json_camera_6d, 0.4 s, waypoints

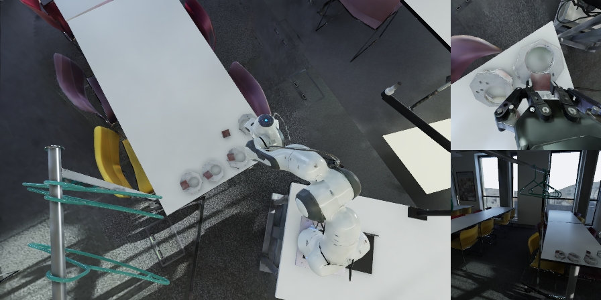R 177 -40 1448, -1 26 97, 4 96 -26, 43. Camera 1442, 0 -26 -97
{"arm": {"position": [0.177, -0.040, 1.448], "rotation": [0.999, -0.034, 0.015, 0.036, 0.965, -0.261], "gripper": 0.043}}

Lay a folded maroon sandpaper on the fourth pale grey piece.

{"arm": {"position": [0.176, -0.040, 1.447], "rotation": [0.999, -0.032, 0.012, 0.034, 0.965, -0.261], "gripper": 0.073}}
